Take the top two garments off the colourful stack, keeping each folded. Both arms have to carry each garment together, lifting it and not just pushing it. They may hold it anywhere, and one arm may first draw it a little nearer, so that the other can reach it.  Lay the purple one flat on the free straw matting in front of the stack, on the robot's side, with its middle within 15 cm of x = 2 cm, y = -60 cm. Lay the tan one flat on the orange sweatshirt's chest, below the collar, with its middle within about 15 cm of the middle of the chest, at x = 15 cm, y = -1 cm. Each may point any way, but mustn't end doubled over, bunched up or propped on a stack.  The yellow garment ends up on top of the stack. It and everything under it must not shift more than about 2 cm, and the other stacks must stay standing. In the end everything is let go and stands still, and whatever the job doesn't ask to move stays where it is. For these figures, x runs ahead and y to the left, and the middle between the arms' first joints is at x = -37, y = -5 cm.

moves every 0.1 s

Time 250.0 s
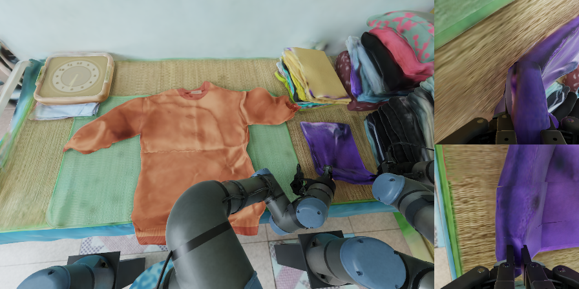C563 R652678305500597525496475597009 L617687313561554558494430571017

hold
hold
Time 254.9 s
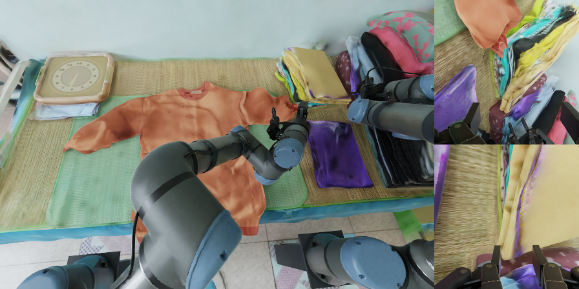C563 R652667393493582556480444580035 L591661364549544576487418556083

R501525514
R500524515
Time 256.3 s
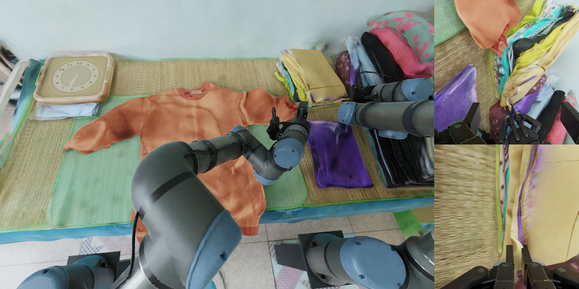C563 R652678400493582557480443580010 L591661364549544576487418556083

R500496499499500500491
R500492499498500500491
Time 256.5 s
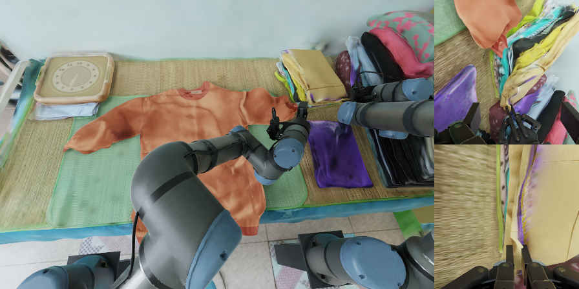C563 R652678400493582556480444580010 L591661364549544576487418556083

R499483496496499500491
R499478493495499501491
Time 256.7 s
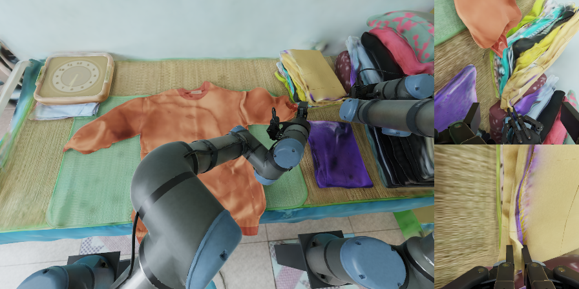C563 R652675399493584553480446582010 L591661364549544576487418556083

R499475487494498501491
R498477483494499501491
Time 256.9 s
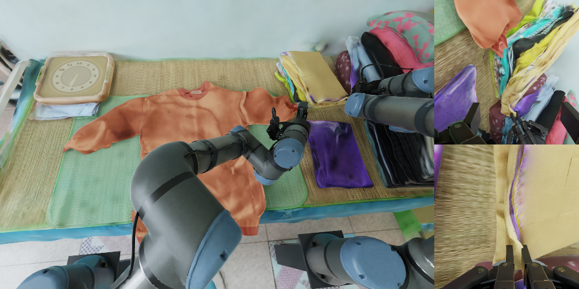C563 R651671396492586549479450584010 L591661364549544576487418556083

R497477476494498501491
R496478471493499501491
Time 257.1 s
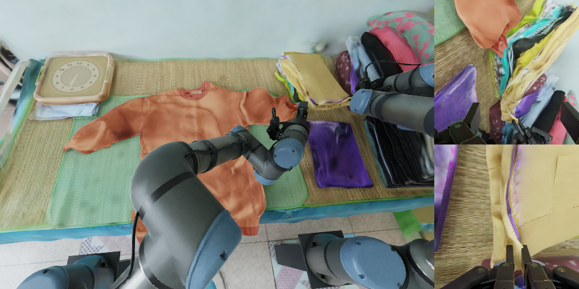C563 R651668393491588547479452585009 L591661364549544576487418556083

R496483472494498501491
R496487477495499500491
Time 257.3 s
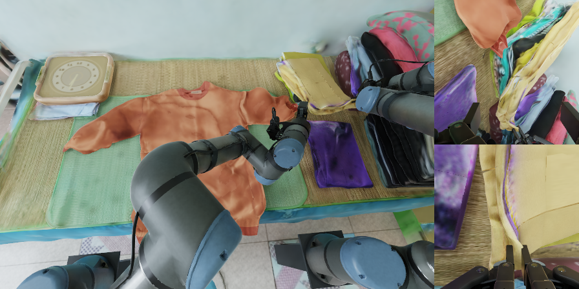C563 R650665387490590542478457588009 L591661364549544576487418556083

R499493487
R500496495
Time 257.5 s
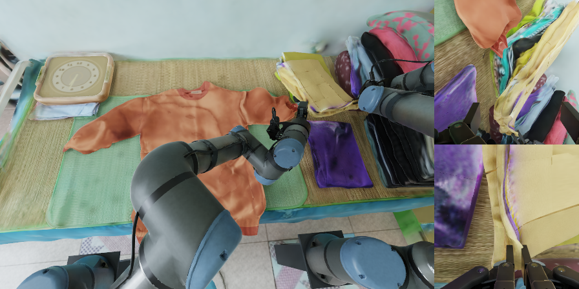C563 R650663384490591540478459588009 L591661364549544576487418556083

hold
hold
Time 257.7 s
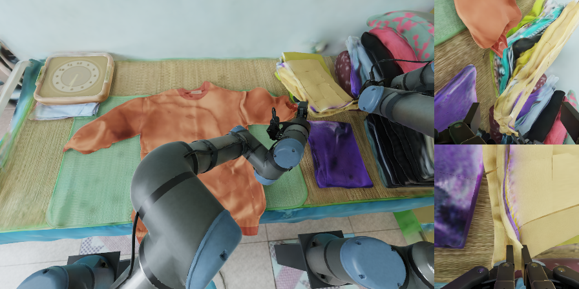C563 R650663384490591540478459588009 L591661364549544576487418556083

hold
L508505504500497499500
L515509508500495497500
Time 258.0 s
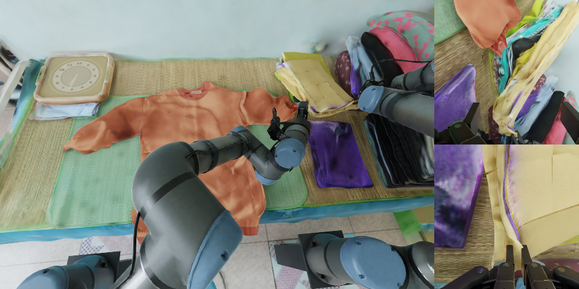C563 R650663384490591540478459588009 L592661365548543577485418555083

L526517517501493497500
L529521522501492497500
